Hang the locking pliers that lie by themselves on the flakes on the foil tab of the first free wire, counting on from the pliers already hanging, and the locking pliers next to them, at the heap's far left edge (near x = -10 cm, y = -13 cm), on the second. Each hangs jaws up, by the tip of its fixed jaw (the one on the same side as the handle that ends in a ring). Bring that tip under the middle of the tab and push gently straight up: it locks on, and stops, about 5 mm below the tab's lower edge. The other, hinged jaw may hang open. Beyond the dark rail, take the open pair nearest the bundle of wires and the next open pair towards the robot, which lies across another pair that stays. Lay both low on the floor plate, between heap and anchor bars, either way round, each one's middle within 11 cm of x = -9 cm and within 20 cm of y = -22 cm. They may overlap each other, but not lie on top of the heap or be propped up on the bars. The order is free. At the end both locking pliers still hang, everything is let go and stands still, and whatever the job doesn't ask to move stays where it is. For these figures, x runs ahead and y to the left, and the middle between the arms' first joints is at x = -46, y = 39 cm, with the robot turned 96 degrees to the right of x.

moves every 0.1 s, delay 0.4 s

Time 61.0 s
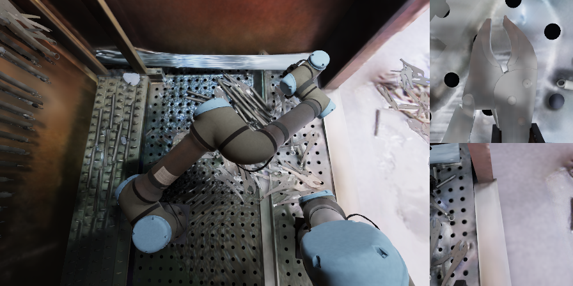C576 R665609281506588547599499489087 L596726368500600507575495566025

L499472494500486500490
L500487496500494500490
L500498499
hold
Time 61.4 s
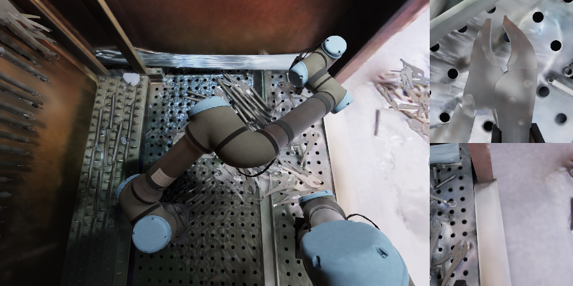C576 R665609281506588547599499489087 L596704365498600507549495587025

hold
L500502499
L500502499
L500502500
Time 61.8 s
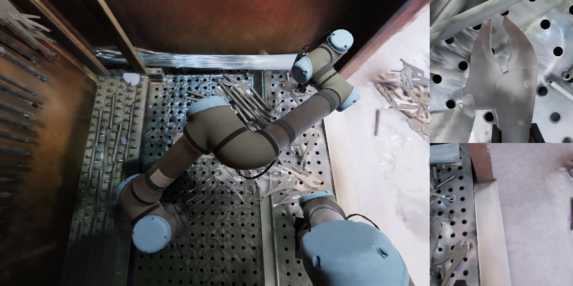C576 R665609281506588547599499489087 L596701364498600508544494590025

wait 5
L491501506500498500490
L467502522500493500490
L431505544500486499490
L393504563499479498490
L359506570499474498490
L400503546499482499490
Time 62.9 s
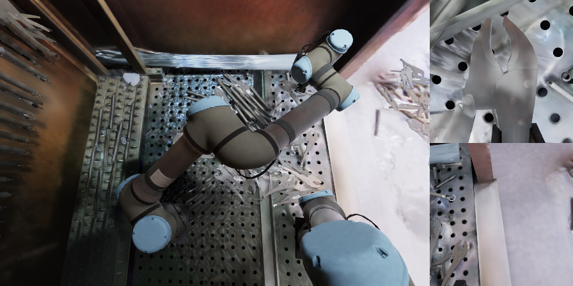C576 R665609281506588547599499489087 L592702366497600507542495591025

L384504540500480499490
L357506536499475498490
L370507529499478498490
L367505516499477498490
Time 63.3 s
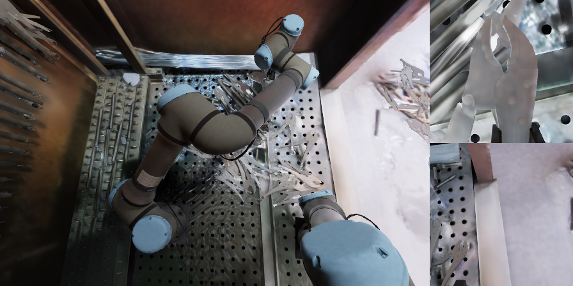C576 R665609281506588547599499489087 L550705389497600505515496599025

L353507502500474498490
L365506501500477499490
L377505487500478498490
L375506476500477498490
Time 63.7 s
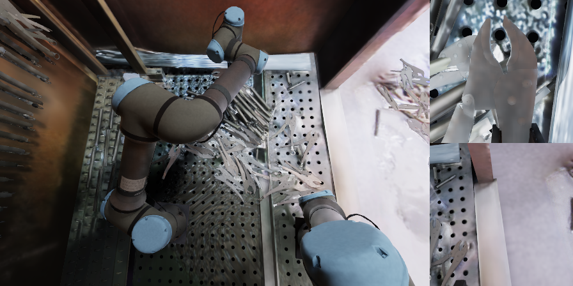C576 R665609281506588547599499489087 L511708399498600503491497600025

L387506476499479498490
L407503472500482498490
L417503468501484498490
L403505458500481499490
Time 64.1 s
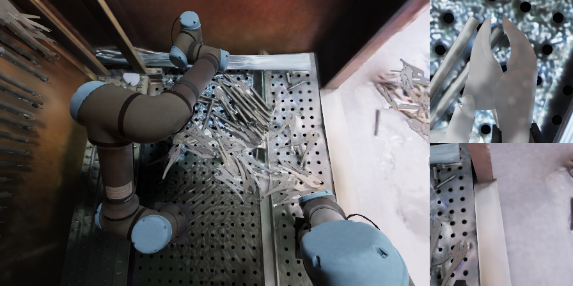C576 R665609281506588547599499489087 L455712397499600501459499591025

L444502472501488499490
L476499488500494500490
L494498498
L499497501
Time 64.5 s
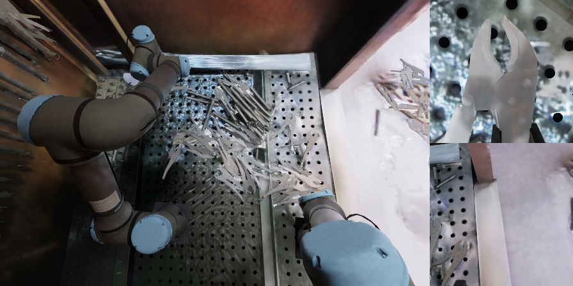C576 R665609281506588547599499489087 L421714385501600500440500580025

hold
hold
hold
L500527502
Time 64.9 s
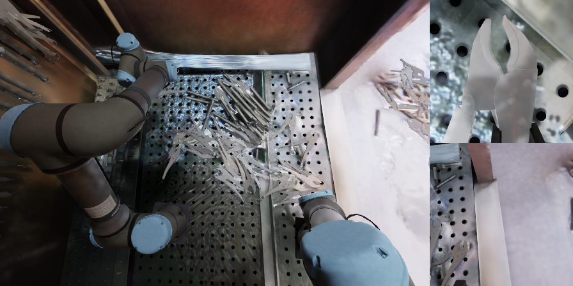C576 R665609281506588547599499489087 L415714382501600500435500576025

L500581502
L500605499
L500572496
L500523497
L500502499
hold
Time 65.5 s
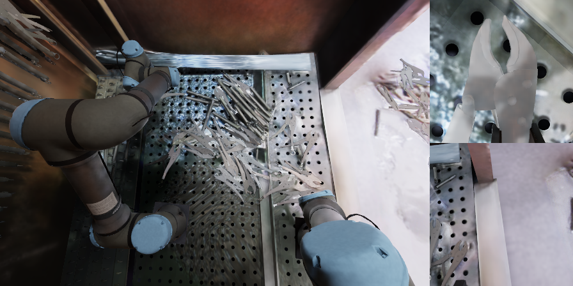C576 R665609281506588547599499489087 L415730383501600501435500576025

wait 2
L500501499500501500514
L500500499500501500510
L500500499500501500510
hold
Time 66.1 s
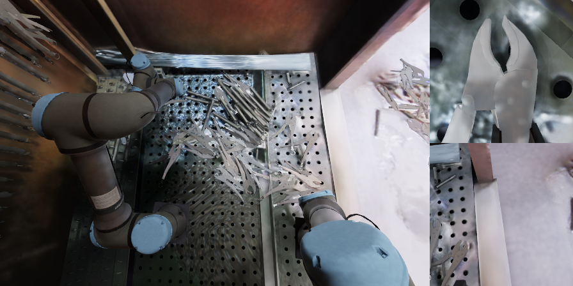C576 R665609281506588547599499489087 L415741382501600501435500576025

hold
hold
hold
hold
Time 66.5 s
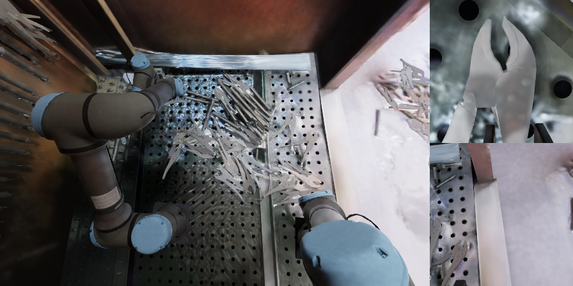C576 R665609281506588547599499489087 L415741382501600501436500577035

L500474502
L500426502
L500405501
L500436500
L500481500
hold
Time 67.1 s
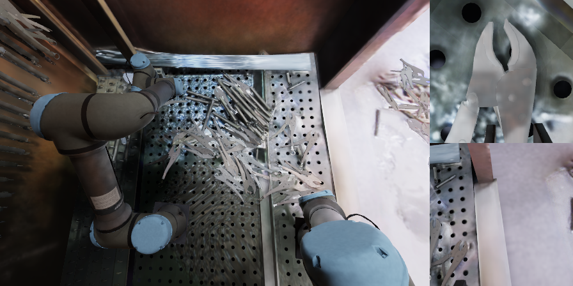C576 R665609281506588547599499489087 L415733382501600500436500577035

hold
hold
L505501502500501500500
L517499505500506499500
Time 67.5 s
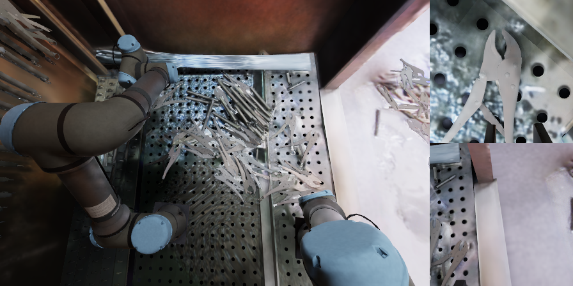C576 R665609281506588547599499489087 L415716382501600501436500577035

L537498508500514499500
L558497510500522499500
L577496511501528499500
L594495510501534498500
L608494506501539498500
L621493499501544498500
L630492491502547497500
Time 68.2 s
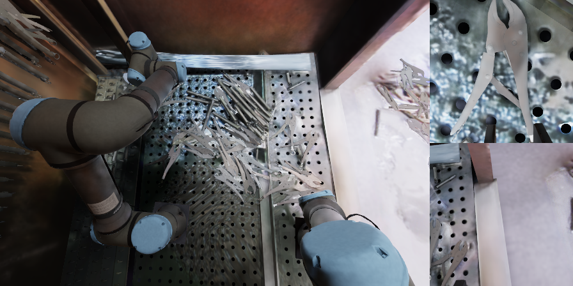C576 R665609281506588547599499489087 L434715385502600501456500590035

L637492480502549497500
L640492470502550497500
L640491458502551497500
L638491448502552496500
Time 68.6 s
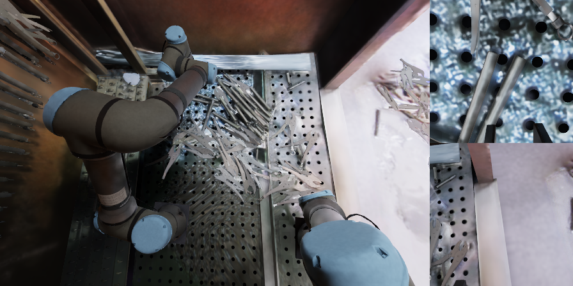C576 R665609281506588547599499489087 L476713385505600501508499600035

L632491439502551496500
L623492432502549496500
L612492428502546496500
L599493426501542496500
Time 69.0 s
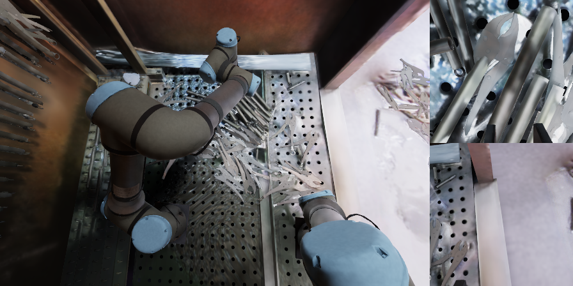C576 R665609281506588547599499489087 L526709371510600499566494575035

L586493428501538497500
L571494434501533497500
L555495444501527498500
L539497457500520498500
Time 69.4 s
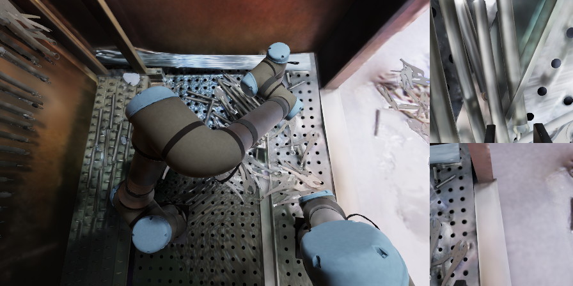C576 R665609281506588547599499489087 L564707348513599495594489531035

L524498473500512499500
L510499488500505499500
L502500497
hold
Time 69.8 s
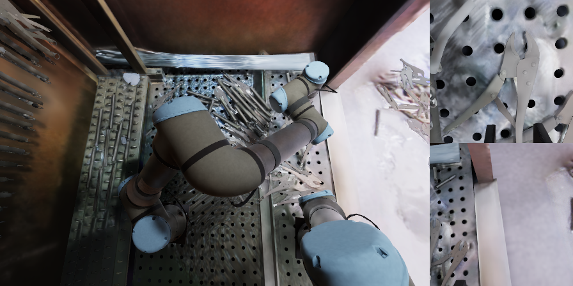C576 R665609281506588547599499489087 L590704323513599491598486489035

hold
hold
L504522505
L512565512
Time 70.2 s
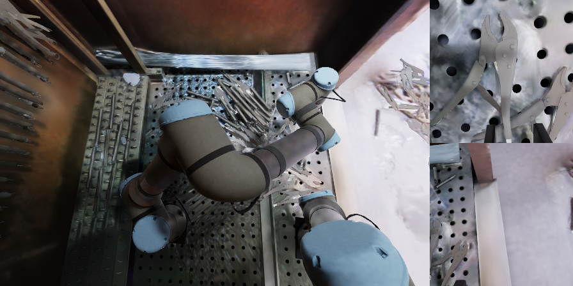C576 R665609281506588547599499489087 L592704320514599490598485484035

L513585514501500501500
L508557508
L501518503
hold
hold
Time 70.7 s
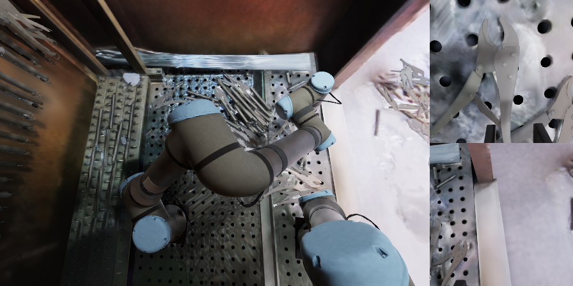C576 R665609281506588547599499489087 L595717322514599490598485484035

hold
L502510500
L505529498
L506538498
L504526498
L501508500
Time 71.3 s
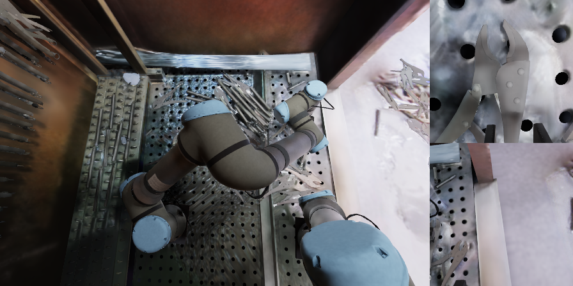C576 R665609281506588547599499489087 L596727324513599491598486484035

hold
hold
hold
L500500499500501500465
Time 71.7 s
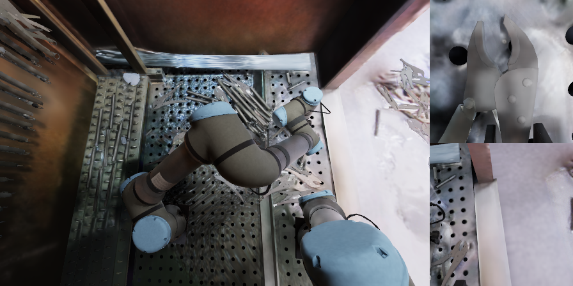C576 R665609281506588547599499489087 L597736323513599491598486484035

L500500499500501500465
L500499500500501500467
L500498500500500500475
L500492500500500500475
L500487500500500500475
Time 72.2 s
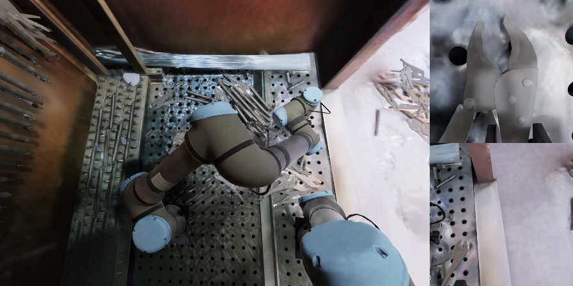C576 R665609281506588547599499489087 L597736323513599491598486483025

L501487500
L501492500
L501496500
L501496501
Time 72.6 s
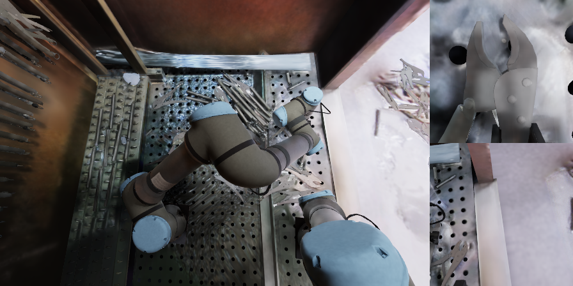C576 R665609281506588547599499489087 L597735323513599491598486484025

L501497501
L501497501
L501498501
L501498501
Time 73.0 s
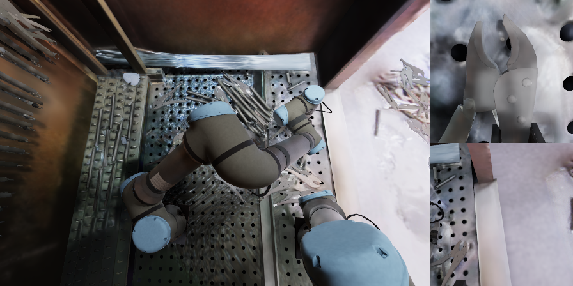C576 R665609281506588547599499489087 L597733323512599491598486484025

hold
hold
hold
L505497499
L515493496
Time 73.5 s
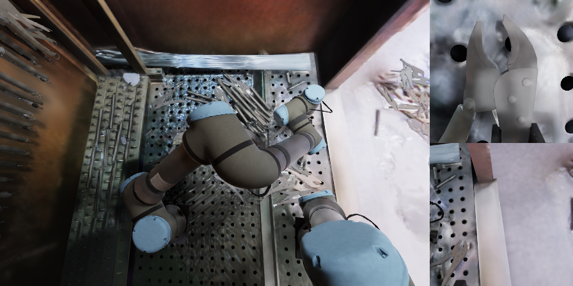C576 R665609281506588547599499489087 L597732323513599491598486483025

L519491495
L513496496
L503502498
L499504499
L499504499
L499504499
L499503499
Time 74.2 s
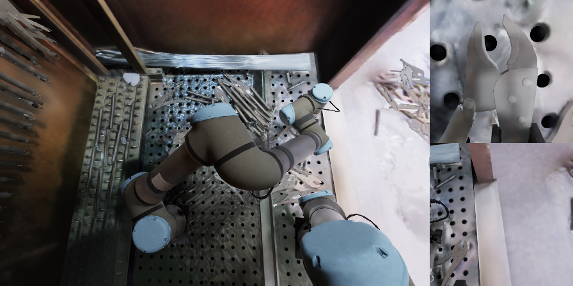C576 R665609281506588547599499489087 L602729322513599491598485483025

hold
hold
hold
hold
L500496500500502500490
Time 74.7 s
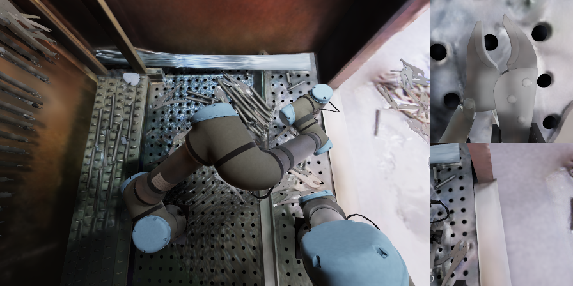C576 R665609281506588547599499489087 L602730322513599491598486483025

L499484498500507500490
L498467496500515500490
L497449494500522499490
L495440493500526499490
L492438491500527499490
L492440491500525499490
L492450492500521499490
L495466495500513499490
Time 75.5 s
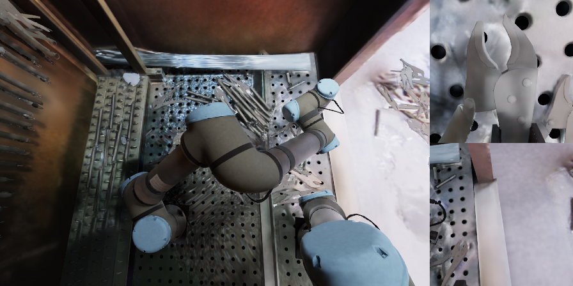C576 R665609281506588547599499489087 L600717320510599488591486461025

L498483497500506499490
L500492499
L501495500
L500496500
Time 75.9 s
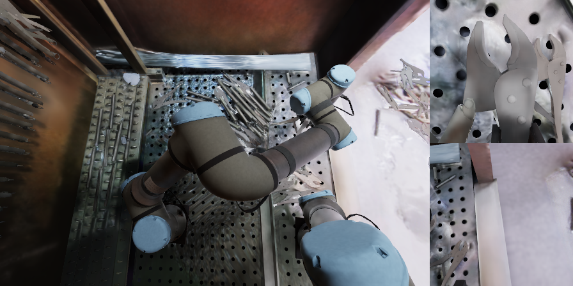C576 R665609281506588547599499489087 L597700317507599485577486438025

L500497500
L501497500
L501497500
L500498500
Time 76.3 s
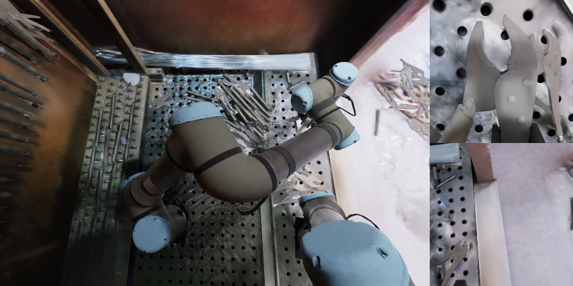C576 R665609281506588547599499489087 L597698317507599485576485437025

L500498500
hold
hold
hold
L491502509
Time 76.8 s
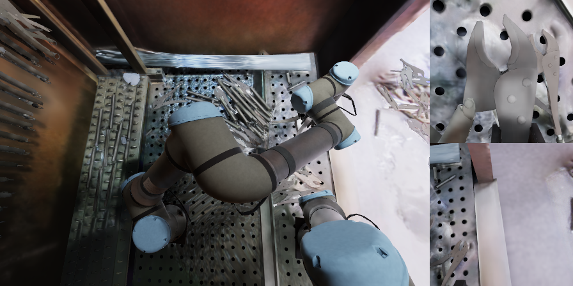C576 R665609281506588547599499489087 L597698317507599485576485437025

L463505531501499500490
L421510561503497500490
L376514583505496500490
L408510558504497500490
L385512555504497500490
L354515552505496500490
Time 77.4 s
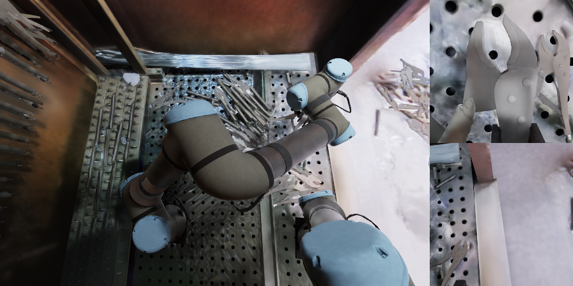C576 R665609281506588547599499489087 L590699323507599486577485437025

L366514545504496501490
L361514527504496502490
L343515511505496502490
L357515508504496503490
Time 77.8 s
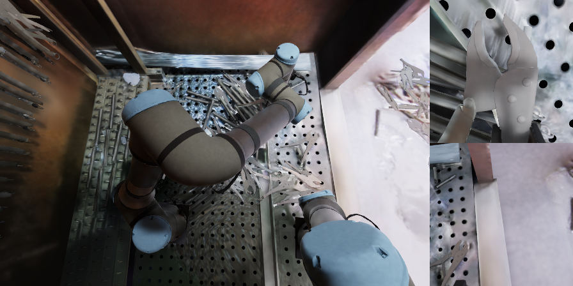C576 R665609281506588547599499489087 L541704351508599492580489441025

L371512490503497502490
L373513476503497503490
L384513475502497503490
L412508472502497503490
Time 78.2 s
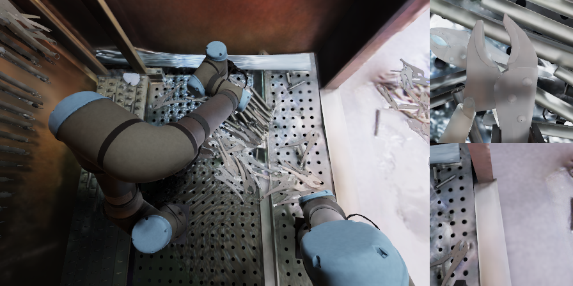C576 R665609281506588547599499489087 L486709358506600498583494445025

L429507472501498502490
L427508468501497503490
L470503486
L493501496
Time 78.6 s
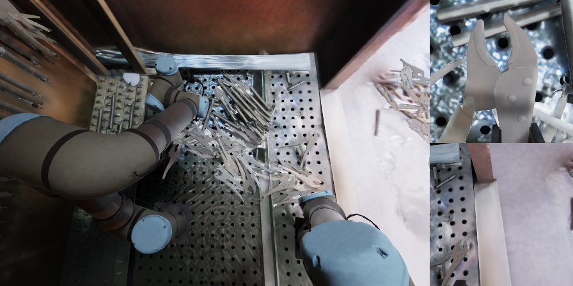C576 R665609281506588547599499489087 L452712352504600501585498447025

hold
hold
hold
L500518502
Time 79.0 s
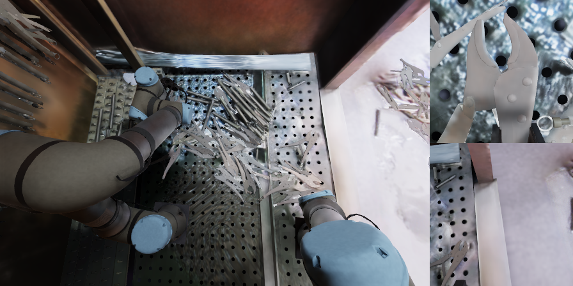C576 R665609281506588547599499489087 L433714345501600502586500449025

L501556503499499500490
L501591500
L500586496
L500547495
L500513498
hold
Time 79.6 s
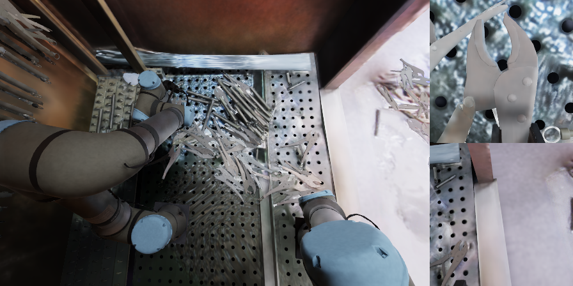C576 R665609281506588547599499489087 L434725346501600502586500449025

hold
hold
L500500500500499500514
L500500500500499500510
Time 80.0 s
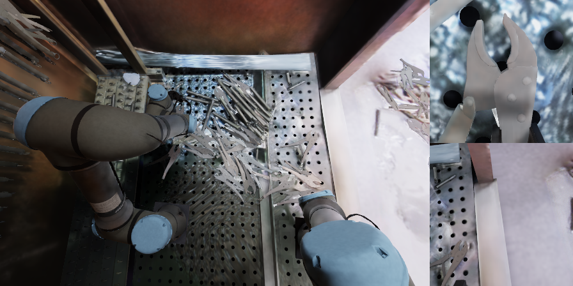C576 R665609281506588547599499489087 L433742345501600502586500450025

L500500500500499500510
hold
hold
hold
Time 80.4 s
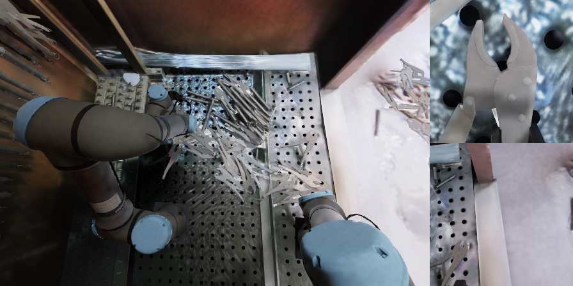C576 R665609281506588547599499489087 L433742345501600501587500450028

hold
L501485501
L501451503
L501419502
